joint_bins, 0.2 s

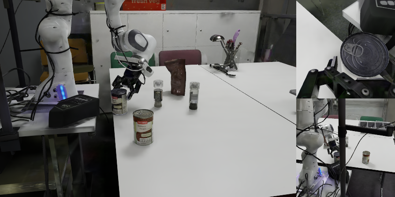R joints -1 13 -4 -149 -39 123 -18, 269 -141 73, -50 -50 -70, -72 70 2, 88. Camera 246 -1190 465, 14 92 -36, 99 -15 -1

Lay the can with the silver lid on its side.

128 128 128 128 129 127 128 255
